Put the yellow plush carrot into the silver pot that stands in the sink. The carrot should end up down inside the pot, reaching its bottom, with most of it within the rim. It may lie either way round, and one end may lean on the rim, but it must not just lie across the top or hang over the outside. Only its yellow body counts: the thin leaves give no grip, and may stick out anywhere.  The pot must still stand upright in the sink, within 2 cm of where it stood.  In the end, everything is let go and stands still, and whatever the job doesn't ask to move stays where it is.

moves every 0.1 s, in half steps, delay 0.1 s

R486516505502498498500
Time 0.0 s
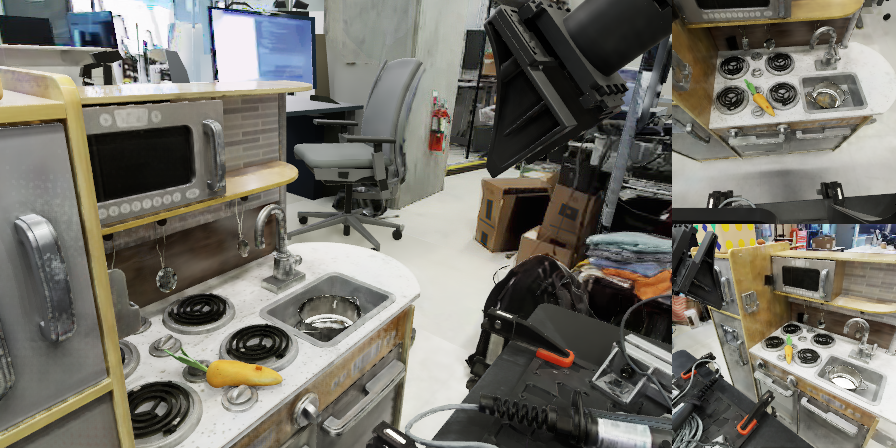C522 R537528346448568551571500571073

R472532507504496498500
R447566517506494494500
R429604524505492488500
R414646533505490480500
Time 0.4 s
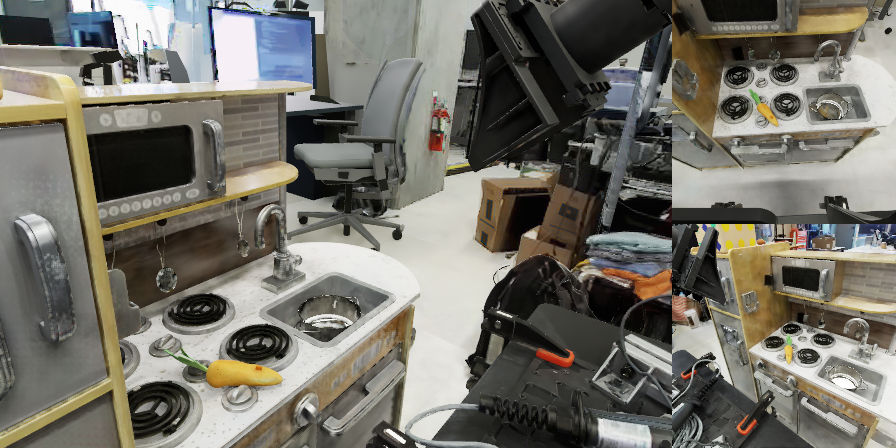C522 R531528347445565552568499573073

R406658537509488477500
R400652543513488481500
R399642550517486485500
R399636554521486485500
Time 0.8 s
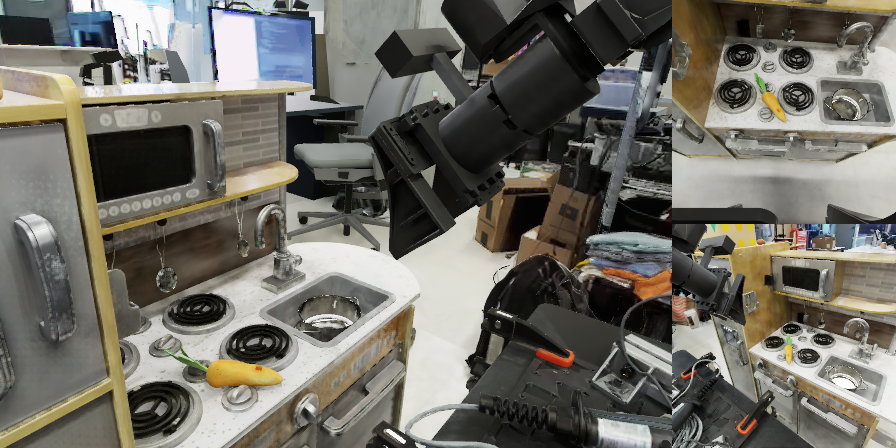C522 R515551351448570549562492578073

R399636554521484485500
R395628556523484485500
R389616562525482487500
R387610566527480489500
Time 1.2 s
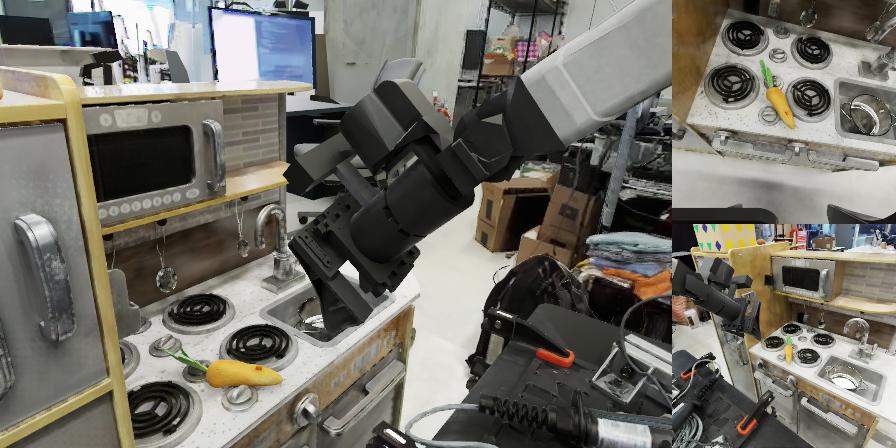C522 R500574357450572549553481582073

R393614568527478485500
R405618563527476481500
R417620561525476479500
R435610552523478477500
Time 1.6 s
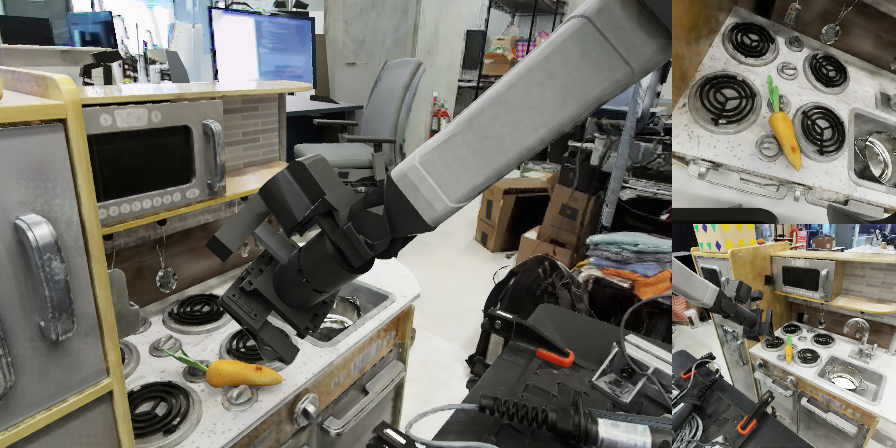C522 R481591368448568552543468585073

R446600547521480477500
R466584538517482477500
R478576529513484477500
R497568516509488479500
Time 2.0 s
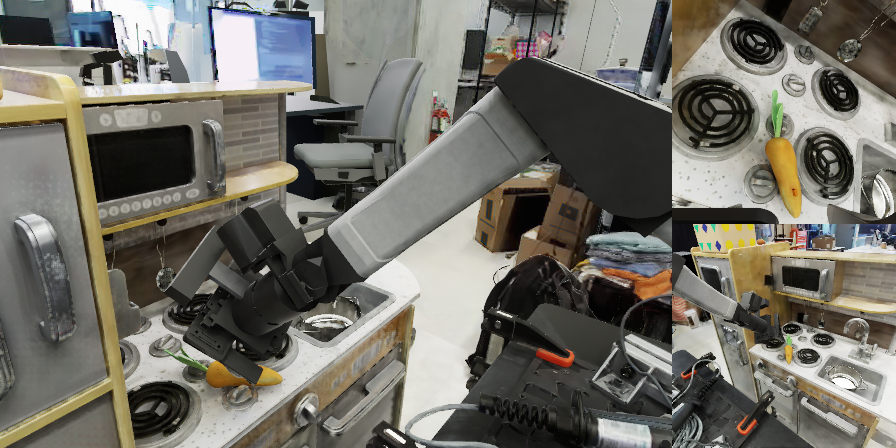C522 R470601377447565554533457584073

R508564506503492480500
R522564497499496478500
R524560493497498480500
R530560490495498480500
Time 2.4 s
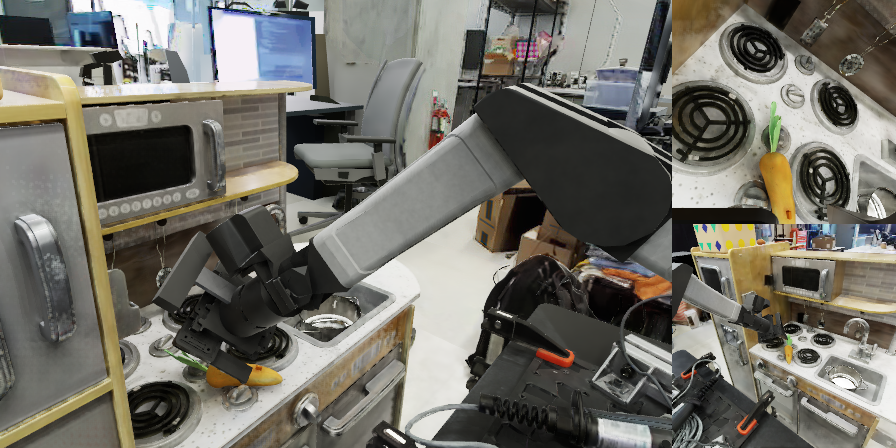C522 R466602380445563555529453583073

R531562488495500480500
R531562486495500480500
R531562486493500482500
R529556486493500482500
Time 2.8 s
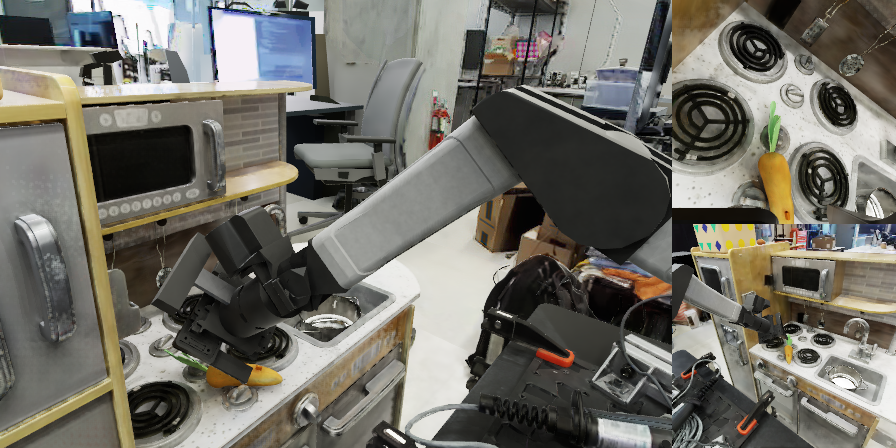C522 R467604380446564555528452583073

R521540489495500488500
R512518493498500494500
hold
R500496500
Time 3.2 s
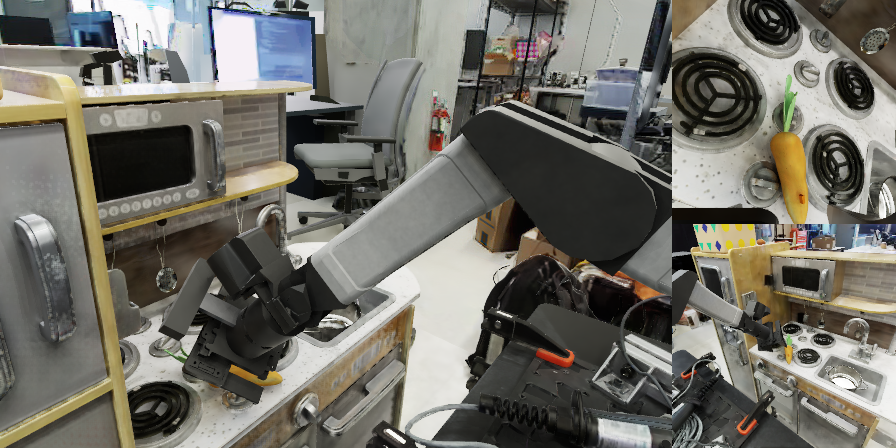C522 R470610378451569553525453585073

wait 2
R494514502500500500500
R488530505498500498500
R478532509
R471528514500500500500
R471520516
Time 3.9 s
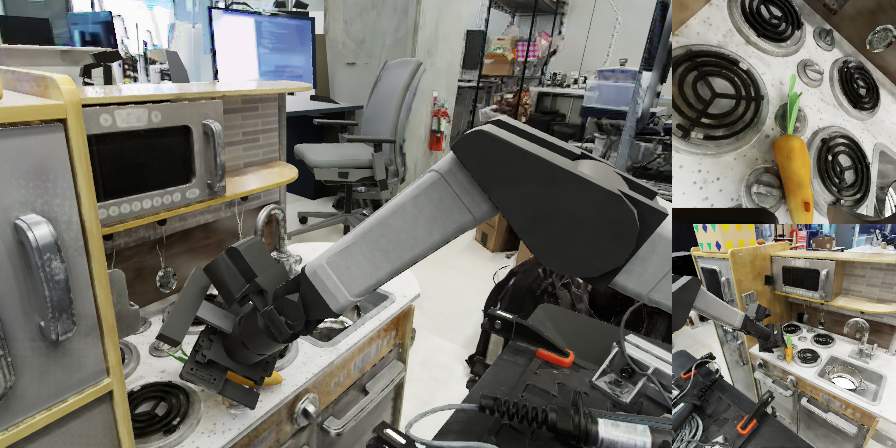C522 R468614379451569553524453585073

R469512518500500502500
R473512519
R479518519500500502500
R487528519
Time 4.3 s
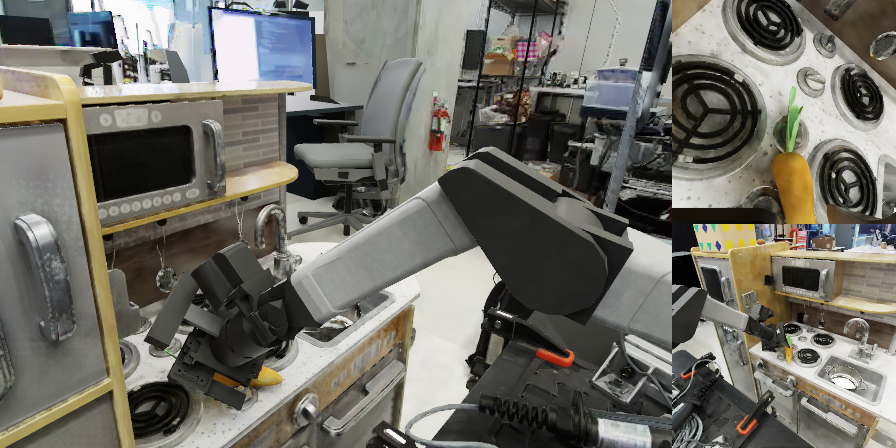C522 R463616382450568554525452584073

R491532519498500500500
R493532516
R495528516
R499522518498498502500
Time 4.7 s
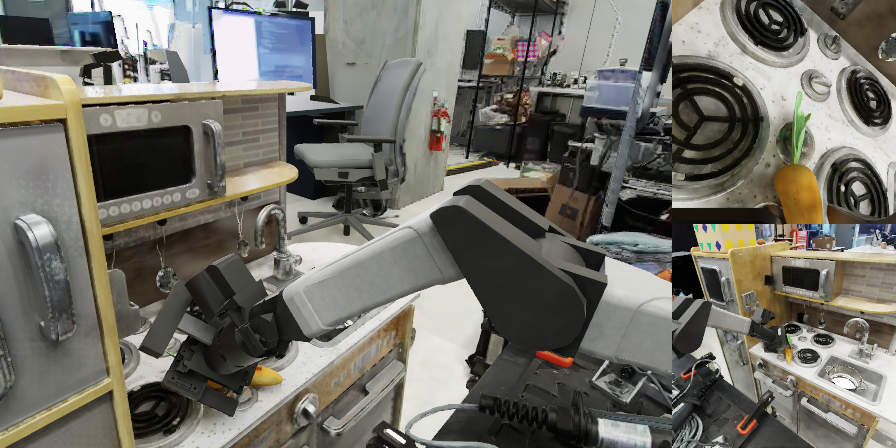C522 R461620384449567554525452584073

R501520520
R503518520498500502492
R503516524498500502492
R505514524498500502491
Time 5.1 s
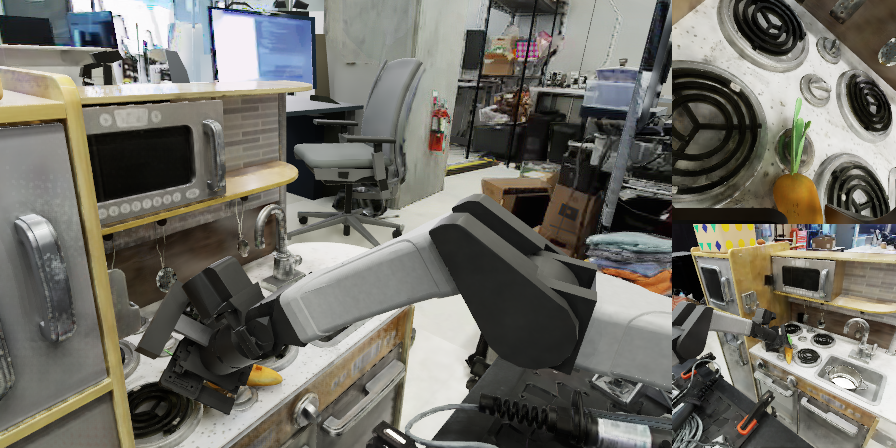C522 R459621385448566555526451583065

R505508522
R505510518496500500490
R503504514
R503504514
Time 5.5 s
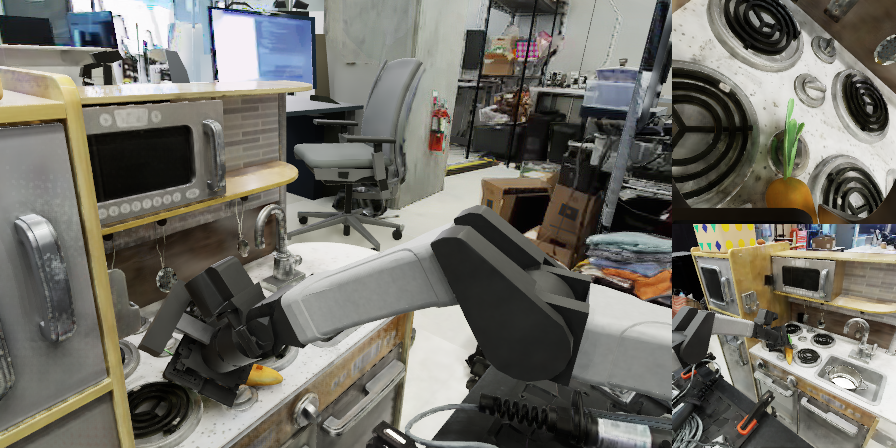C522 R459621387448565556527450583054

R505504512496498502500
R507506512
R507508510
R507506510
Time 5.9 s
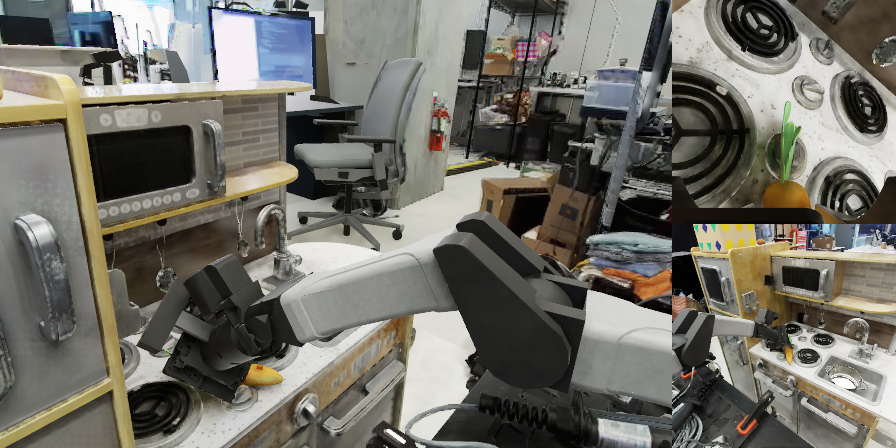C522 R459621388448565556527450583052

R503504510
R502504508
R502502508
R500502506
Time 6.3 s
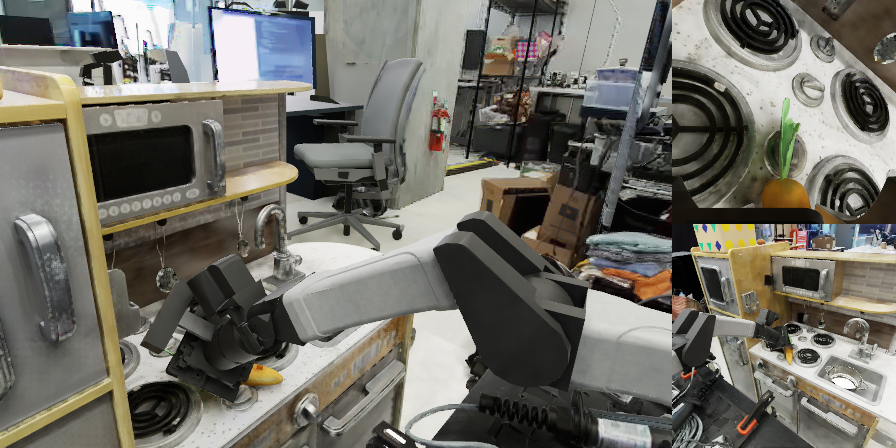C522 R459622389448565555527451583052

hold
hold
hold
hold
R496498500500500502491
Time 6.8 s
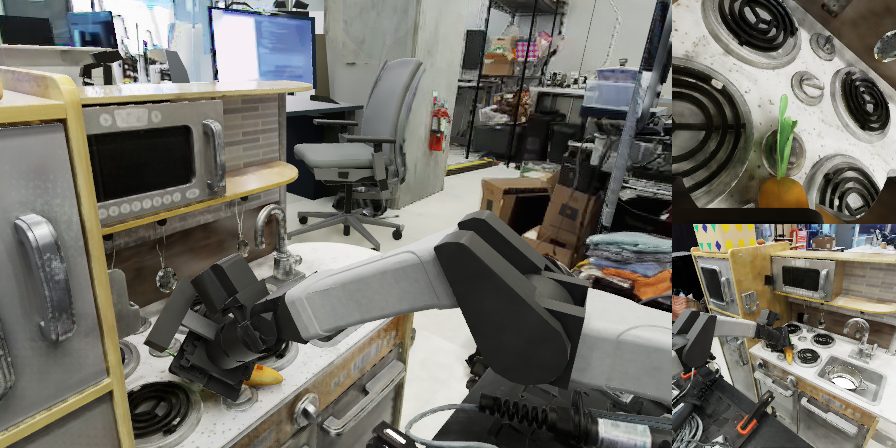C522 R460622389448566554526452584052

R496498500500500502491
R496498500500500502494
hold
hold
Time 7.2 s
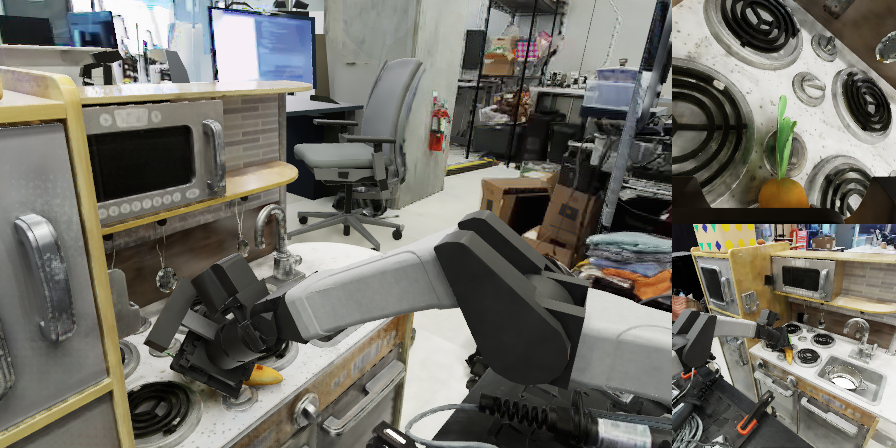C522 R459622389447566554526452584043

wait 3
R498498502
R498496502500502500483
R498496502500502500483
R500496500500500500493
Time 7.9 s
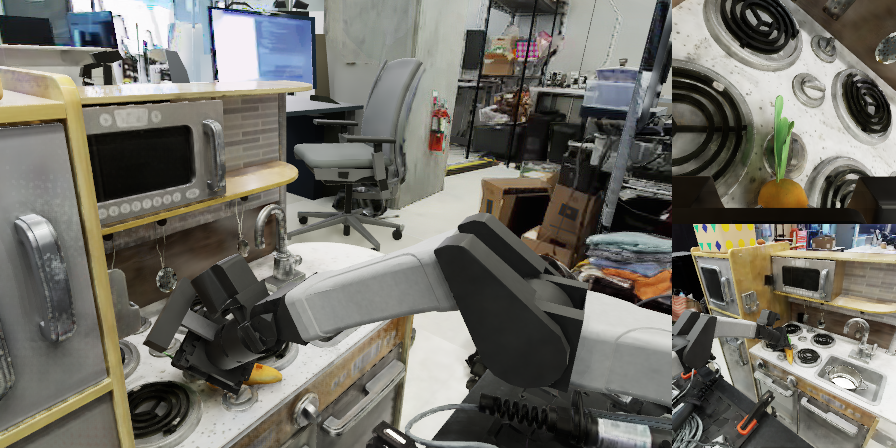C522 R459622389446565554526452584033

R508502496498500496493
R510506495498500496493
R502488500500502498504
R496472504502502502500
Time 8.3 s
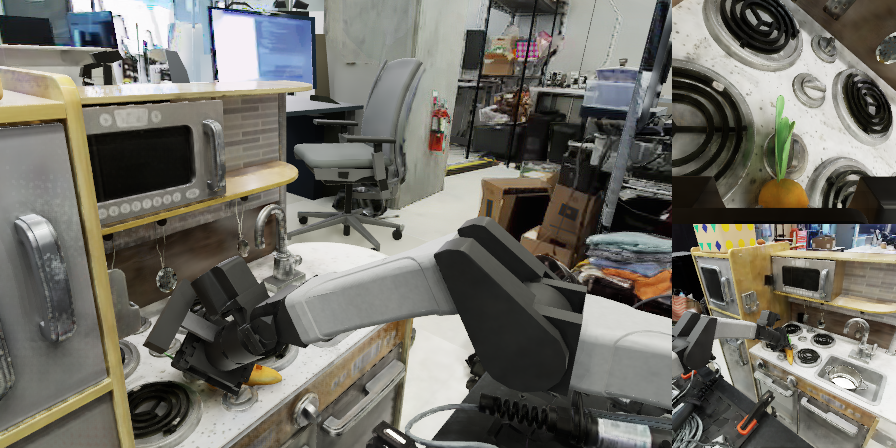C522 R459623389446565554526452584033

R493448514502504508500
R489426525505506512500
R495400552503516524500
R500376580506526536500
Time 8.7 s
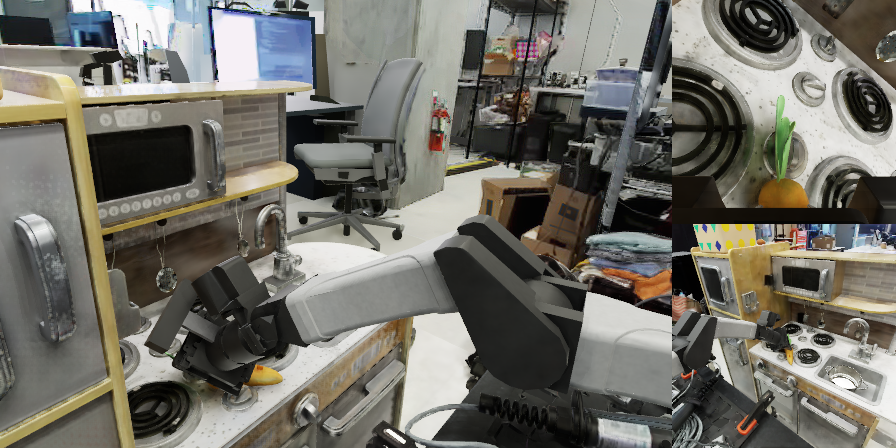C522 R459622390447565554527453584033

R520370611505538548500
R535370634503548556500
R552390645501554562500
R564410643501556564500
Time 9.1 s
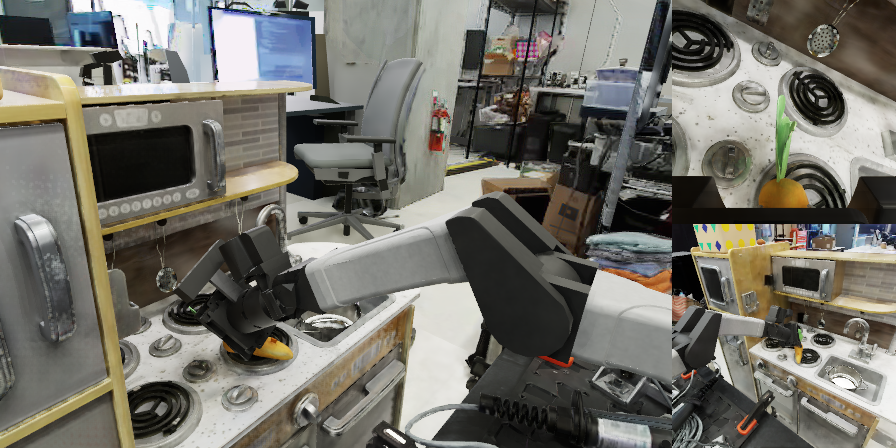C522 R465614404447558562549461578033

R567426631501556564500
R567436621502554566500
R566440615504552568500
R570446612506550570500
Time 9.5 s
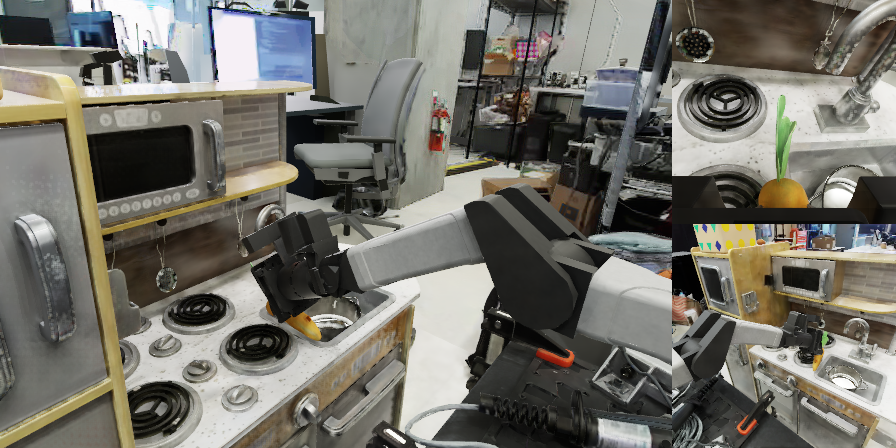C522 R479611424454547575577479560033

R578466602504548566500
R585486594503546564500
R578502576503540556500
R571520560503534550500
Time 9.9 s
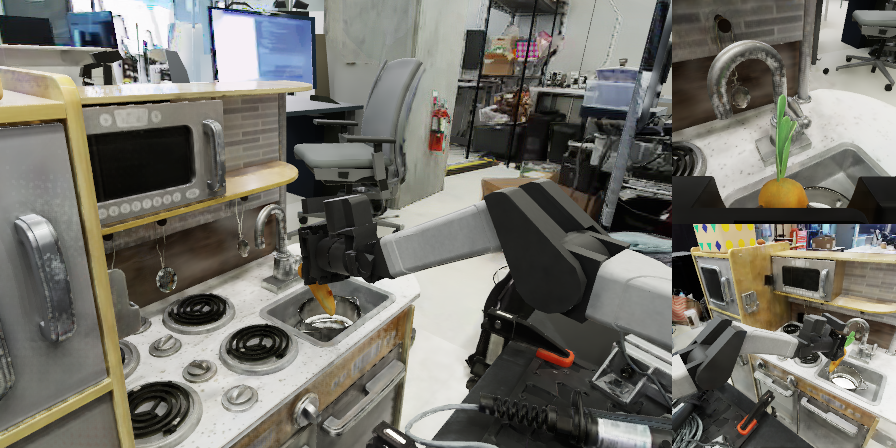C522 R492603442461532586592505539032

R554524541500526540500
R538514532502520536500
R521498523505514528500
R509484520509512524500
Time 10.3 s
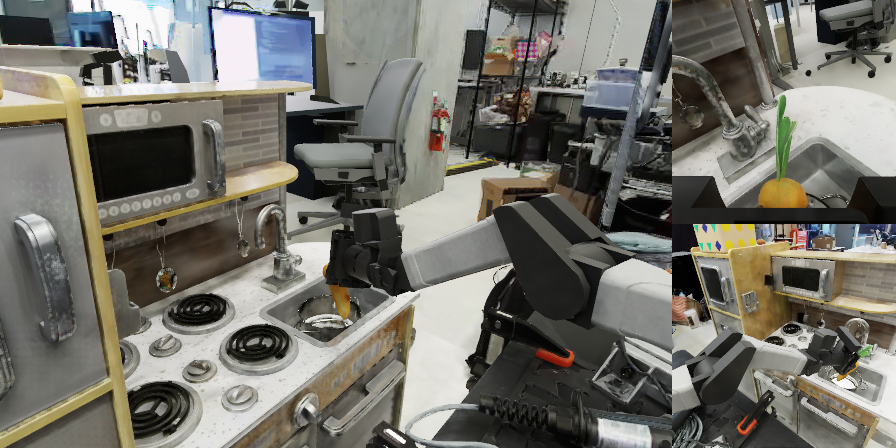C522 R503609448468529590594522526032

R501478516509508518500
R501480512509506512500
R501486510506504508500
R502490508506504506500
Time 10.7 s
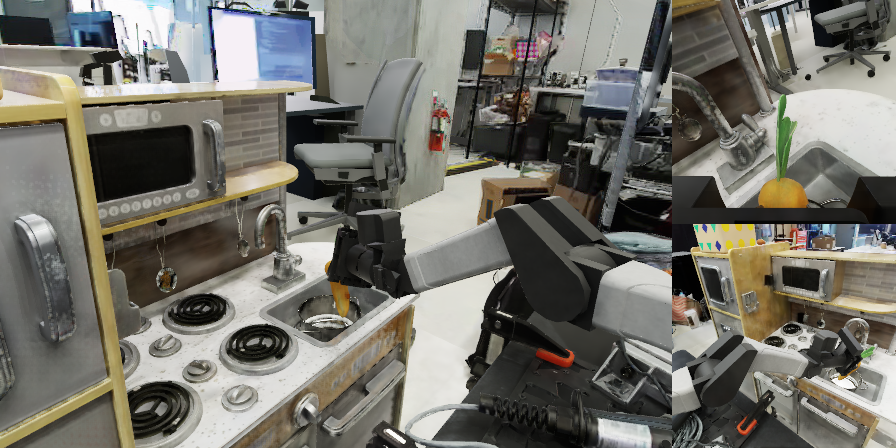C522 R503607449469526591593527524032

R502490508506504506500
R502490508506504506500
R502492508506504504500
R502496506504504502500
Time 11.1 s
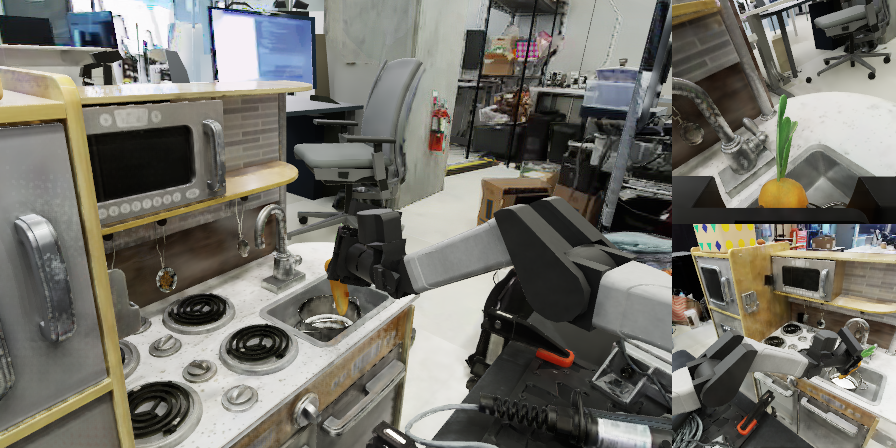C522 R503607450469524592593528524032

R502498504
hold
hold
hold
